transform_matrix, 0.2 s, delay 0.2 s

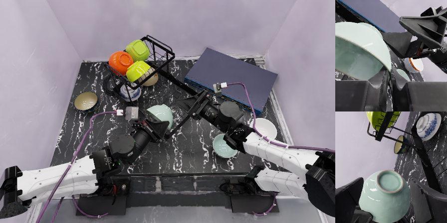R 266 -15 248, 71 71 -4, 27 -32 -91, 70. L 188 48 246, 84 -54 -4, -38 -64 67, 5. Camera -126 25 850, 51 2 -86, 0 -100 -2
right matrix: 0.656 0.267 0.706 0.266 -0.631 -0.321 0.707 -0.015 0.415 -0.909 -0.042 0.248; gripper: 0.070
left matrix: 0.385 -0.376 0.843 0.188 0.550 -0.640 -0.537 0.048 0.741 0.670 -0.039 0.246; gripper: 0.005

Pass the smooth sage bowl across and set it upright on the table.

right matrix: 0.590 0.400 0.701 0.270 -0.505 -0.494 0.707 -0.052 0.629 -0.772 -0.090 0.265; gripper: 0.030
left matrix: 0.571 -0.229 0.789 0.196 0.313 -0.828 -0.466 0.090 0.759 0.513 -0.401 0.200; gripper: 0.000
